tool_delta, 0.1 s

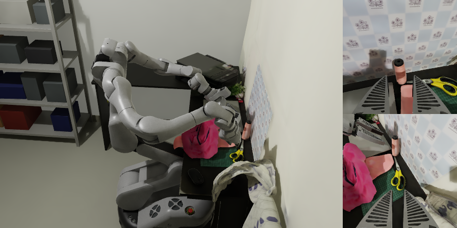R 323 1061 1277, 28 84 47, 86 0 -51, 27. L 393 1101 1562, 73 64 -22, -29 0 -96, 64. Base. Camera 1236, 0 56 83, 100 0 0

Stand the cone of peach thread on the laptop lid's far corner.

R500500500500500500499 L500502501500500499499 B500500500
